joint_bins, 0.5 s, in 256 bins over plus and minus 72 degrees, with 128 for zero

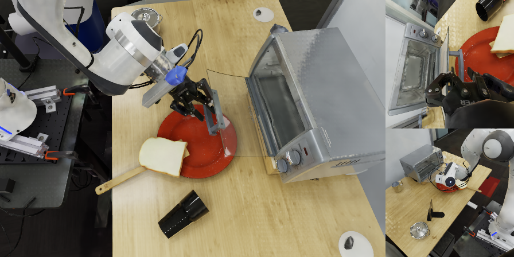R joints -5 21 4 -127 -123 149 28, 632 -59 108, 68 -43 -60, -70 -12 -71, 46. Camera 580 -418 747, 1 44 -90, 100 -2 0

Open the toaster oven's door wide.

128 132 129 124 117 120 142 133
